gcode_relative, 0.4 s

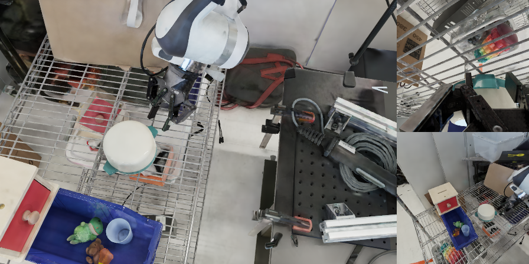R 648 -40 26, 32 53 -78, -86 51 0, 48. Camera 462 336 772, 10 -44 -89, -98 -22 0

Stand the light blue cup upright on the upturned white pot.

G91 G1 X-16.3 Y33.0 Z80.4 A2.6 B-1.0 C5.0 S48.4
